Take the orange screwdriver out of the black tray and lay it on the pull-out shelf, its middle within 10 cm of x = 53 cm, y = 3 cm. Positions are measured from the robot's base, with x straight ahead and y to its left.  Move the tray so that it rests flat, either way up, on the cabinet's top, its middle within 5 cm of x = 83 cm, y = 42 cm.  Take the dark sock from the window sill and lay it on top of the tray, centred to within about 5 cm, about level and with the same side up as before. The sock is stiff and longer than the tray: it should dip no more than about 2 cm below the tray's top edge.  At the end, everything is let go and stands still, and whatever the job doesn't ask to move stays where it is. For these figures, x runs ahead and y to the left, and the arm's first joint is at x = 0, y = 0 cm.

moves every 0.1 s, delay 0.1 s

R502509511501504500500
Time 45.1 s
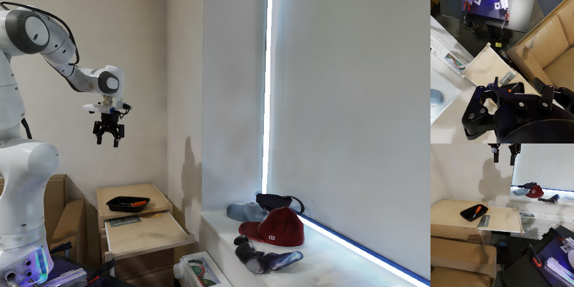C507 R377541543489599495407492535090e358450432

R504518523502508499500
R508534541504515499460
R509546555504520499460
R511555566505524499460
R512559573505527499468
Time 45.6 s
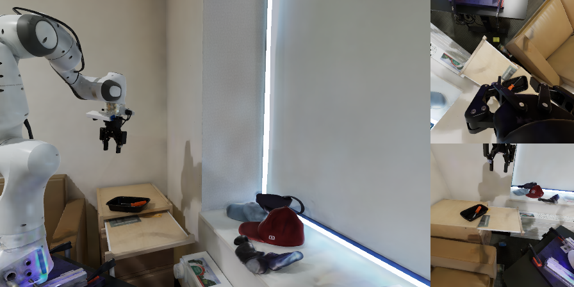C507 R379550553490600501412491547071e360451439

R513559578505528498478
R515559580505528498489
R515560580505528498500
R514562579505527498500
R513568575505525498500
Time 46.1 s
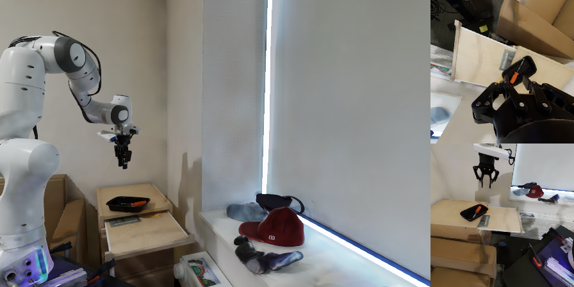C507 R383573579494599512433487573044e367459463

R514572571505524498500
R513573563504521498500
R513572556503519497500
R511560545503514497500
R510549536502511497500
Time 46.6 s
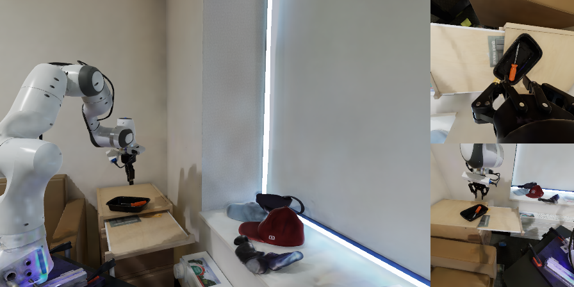C507 R386599599500598518455483588044e371474485

R508528525502507498500
R507512517501504498500
R506501511501503498500
R505497508
R504497505
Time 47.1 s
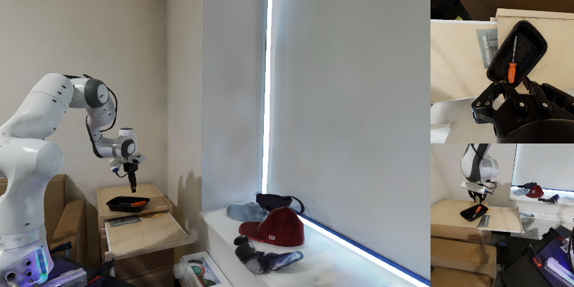C507 R387609606501598520461482590044e371483494

R503499504
R502500502
R501502501
R501502500
hold
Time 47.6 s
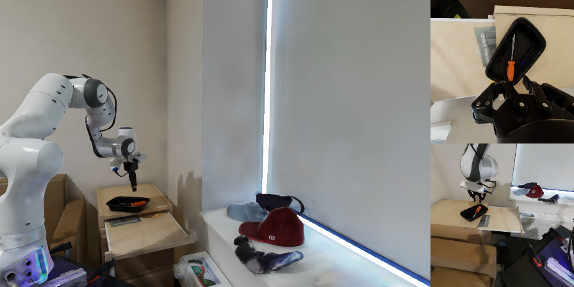C507 R387608607503598521462482591044e371484494

hold
hold
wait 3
R501512502499499500500
R503524506499498500500
R505538510
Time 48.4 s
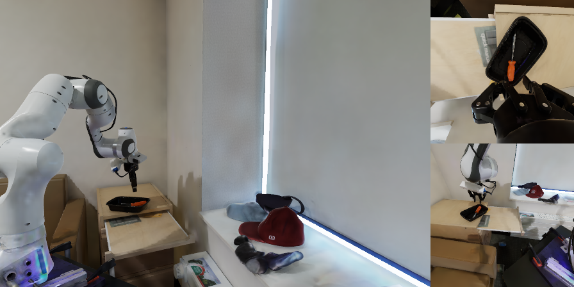C507 R388609607504598520462482591044e371484494

R507548513500496500500
R508550516501496499500
R509549518502495499500
R509540518503496499500
R507532517503497500500
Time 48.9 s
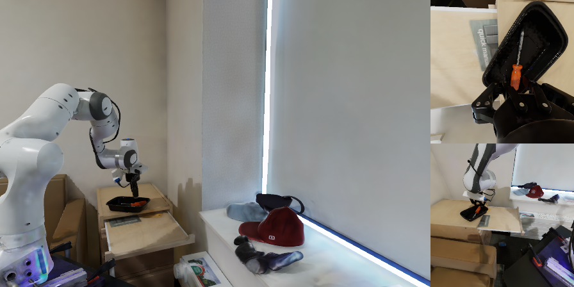C507 R389626609504598517461486591044e372496501

R506523515503497500500
R505517513503497500500
R504510511503497500500
R504505508503497500500
R503502507503498500500
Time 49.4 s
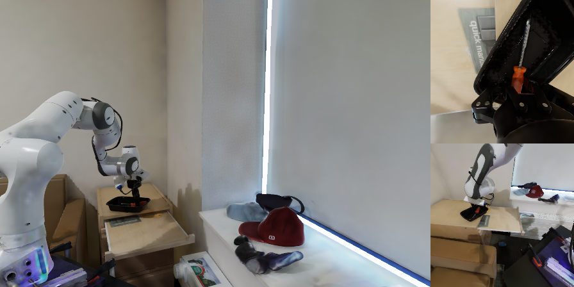C507 R390634611504598517460485591044e372504504

R503500505503498500500
R503500505503498500460
R503500504503498500460
R502501503502498500460
R501501501501499501470
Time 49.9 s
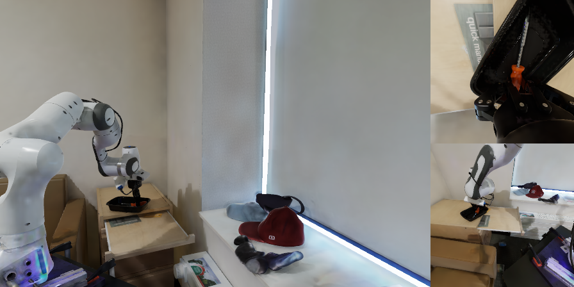C507 R390634613504598519459484590030e373505505

R500501500500499501471
R499501499500500501471
R498501500500500501471
R498501500
R498501500
R498501500
R498501500
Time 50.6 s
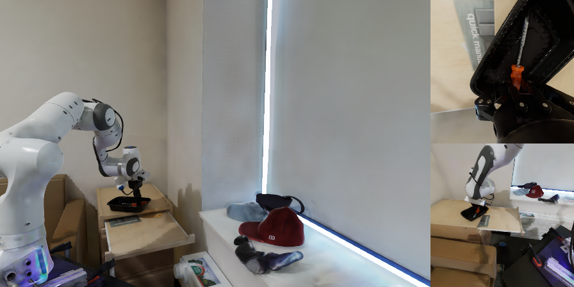C507 R391634613504598520458484589029e373505505

R498501500
R498501500
R498501500
R498501500
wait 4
R499486496
R498472494
R499452487
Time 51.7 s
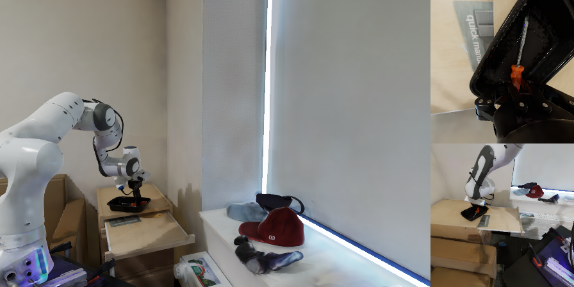C507 R391634613503598520458483589029e373504504

R501433480
R513434457499504500490
R524444434498507500490
R536465413497511500490
R544482403498512499490
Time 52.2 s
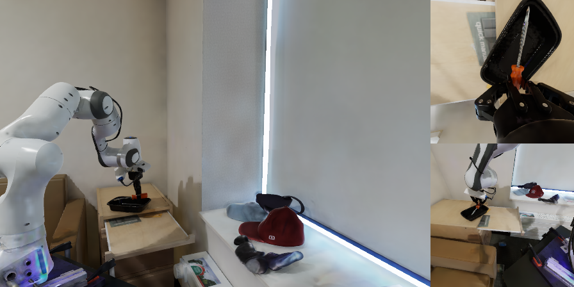C507 R394620608503598521462482591029e374492499

R547492400499513499490
R545495400499513499490
R543495403500513499490
R542493406500513499490
R536502416500511499490
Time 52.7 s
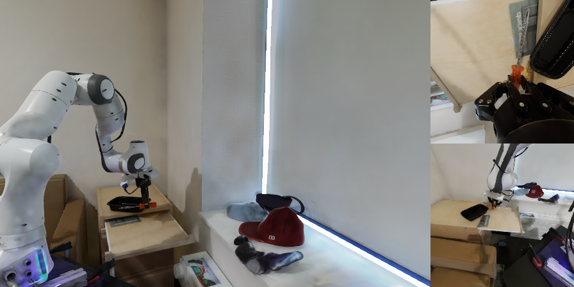C507 R413623577507598518477483596029e380481489

R531512425501509499490
R522524442501506499490
R514534457501503499490
R507535474
R504534485
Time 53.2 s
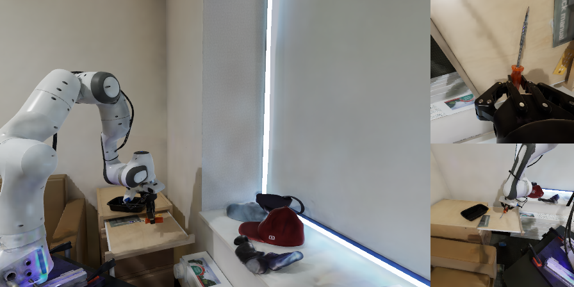C507 R425634554509598517486484598029e387480486

R502525494
R503516499
R505505503
R505499503
R504498501501500500522
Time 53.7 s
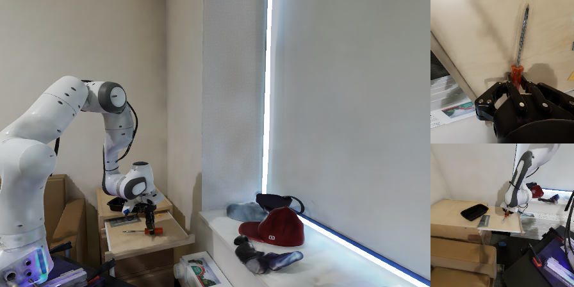C507 R425643551509598517486484598029e391487489

R504498500501500500522
R504498499501500500522
R504497499501501499513
R503496500
R502496500
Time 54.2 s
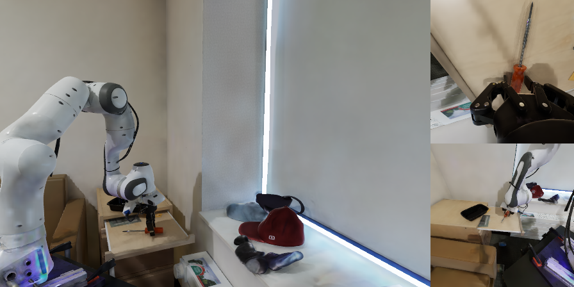C507 R425644552509598518486483598051e392488489

R501496499
R500497499
R500497498
R499497498
R499497498
R499497498
R499497498
R499497498
R499497498
R499498498
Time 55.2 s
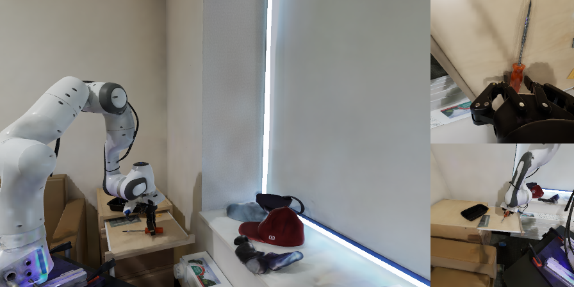C507 R426643552510598519486483598050e392487489

hold
hold
hold
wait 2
R499487498
R497474496
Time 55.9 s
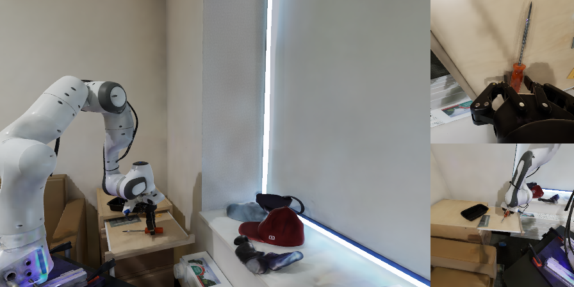C507 R426643551510598519486483598050e391486489

R491455496500501501500
R485440495500501502500
R468440508500504505500
R454445521501507508500
R441459536503509510500
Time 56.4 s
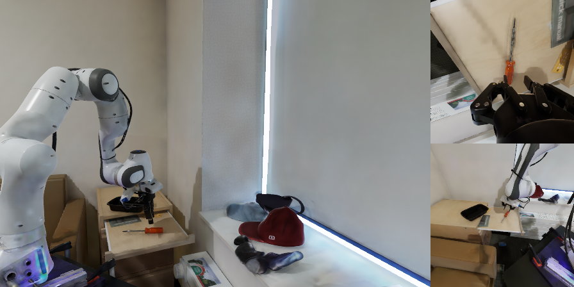C507 R422627553509597520489481597050e386476483

R434471546504511511500
R433481550504511511500
R436485554504512511500
R441486556504512511500
R444486558504512511500
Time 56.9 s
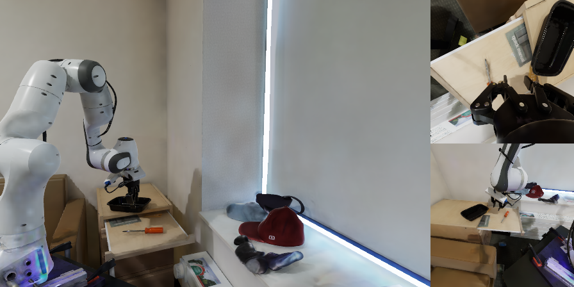C507 R397616569501597526504474597050e375470480

R452489552503511510500
R459493547503509509500
R471499537502507507500
R481503529501506506500
R491507520500504504500
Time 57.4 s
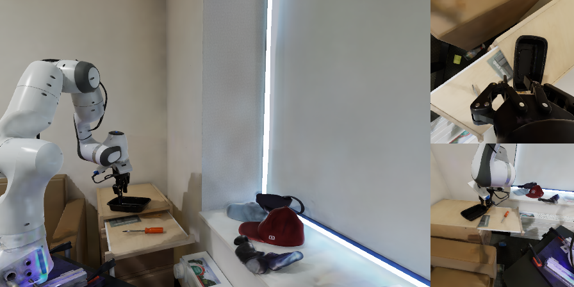C507 R379609583494595531517470594050e368470482

R496508515499502503500
R499509511499501503500
R500508510
R500508509
R500507509
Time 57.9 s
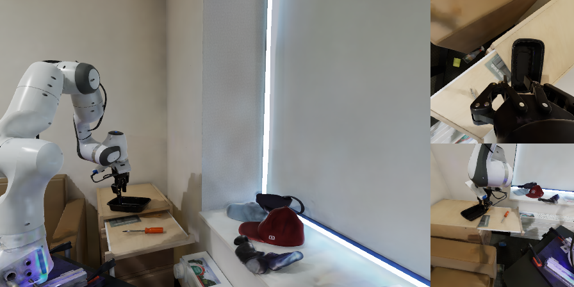C507 R377609586493595531520470593050e368472483

R500507508
R501505506
R501503503
hold
hold
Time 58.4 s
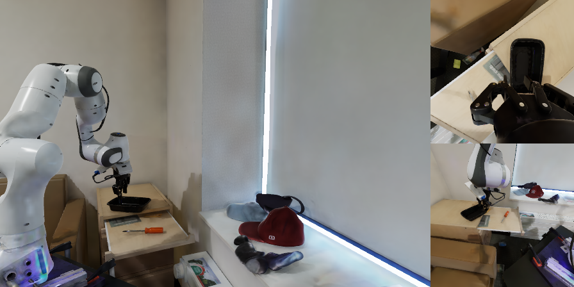C507 R378611588492595531521472594050e369474485

R499498499
R499498498
R499498498
R500498498
R500498498
R500498498
R500498498
R500498498
R500498498
R500498498
R500498498
R500499498
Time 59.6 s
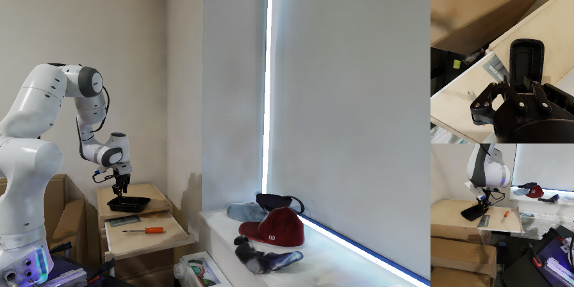C507 R377611588492595531521471594050e369474485

R500500497
R500500497
R500500498
hold
hold
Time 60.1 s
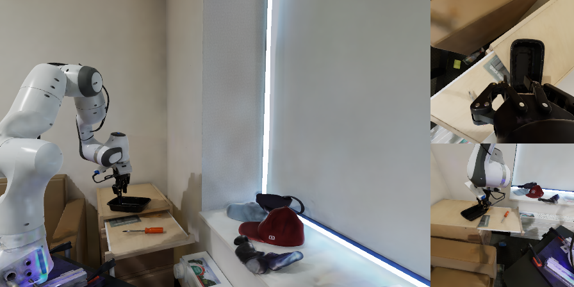C507 R377611588492595531521472594050e369474485

hold
R501512504
R501524507
R501538512
R502548517
R502549522
R502546525
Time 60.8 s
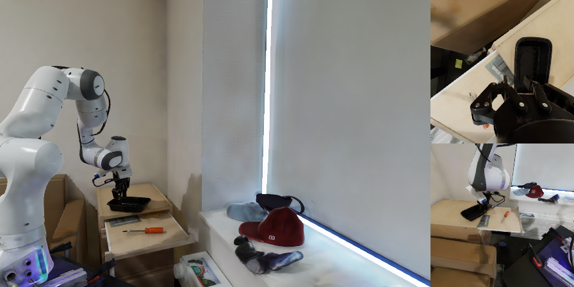C507 R377618587491595528520474594050e370477488

R501539525503501499500
R500532524503501499500
R500526522503501499500
R501523520503501499500
R502518518503501499500
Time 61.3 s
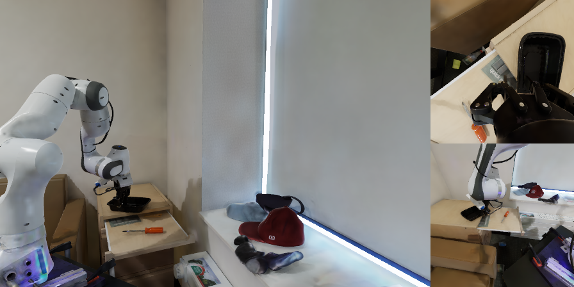C507 R376628590491596528520474594050e371485495

R503514515503501499500
R503511513503501499500
R503509512503501499500
R503509511503501499460
R503509511503501500460
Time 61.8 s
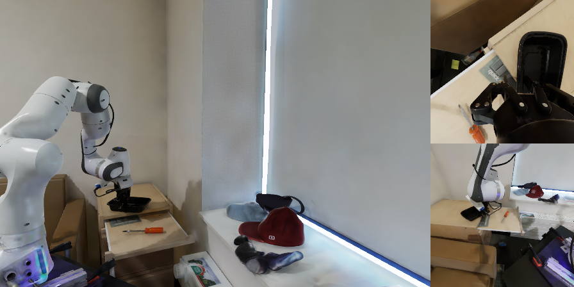C507 R376630592492595529520473594049e371487496

R502509509502501500460
R500507507501501500464
R499504505501501500474
R499500503500500500484
R498499500500500501490
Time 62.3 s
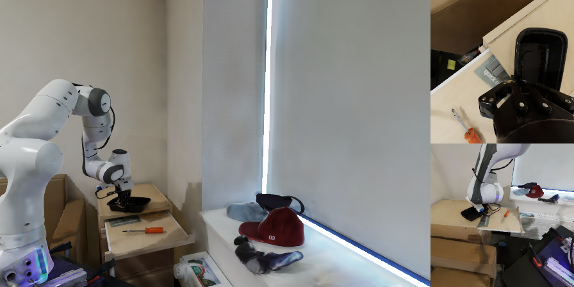C507 R377632594493595531521471593011e371490498

R499499498500500501490
R499499498500500500490
R500499498
R500499498
R500499498
R500499498
R500499498
R500499498
R500499498
R500499498
R500499498
R500499498
R500499498
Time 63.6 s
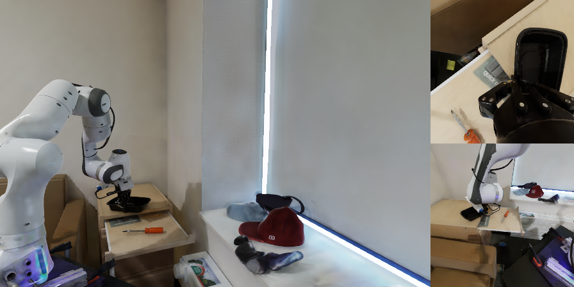C507 R377632595493595531521471593011e371490498

R500499498
R500499498
R500499498
R500499498
R500499498
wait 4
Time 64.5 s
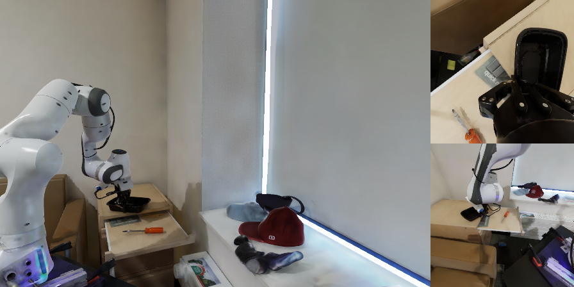C507 R377632594493595531521471593011e371490498

hold
R498490510
R495482519
R490481536
R486483550
R483490562
R482499568
R483508573499501499490
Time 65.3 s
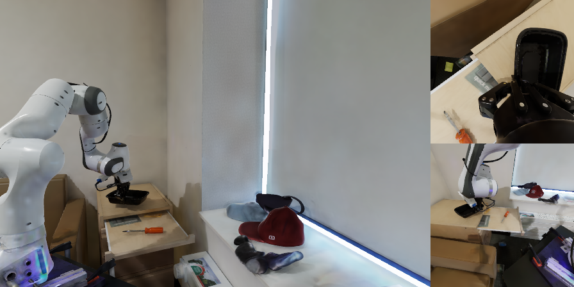C507 R372624606491594532520471594011e366491499

R485514575
R487517576
R487517577
R489522568
R490527560
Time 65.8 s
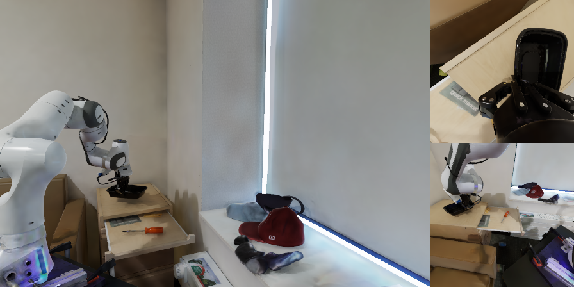C507 R365624628490595530520472594011e361505506

R493531545
R495531534
R497525524
R498517517
R498511512500501498530
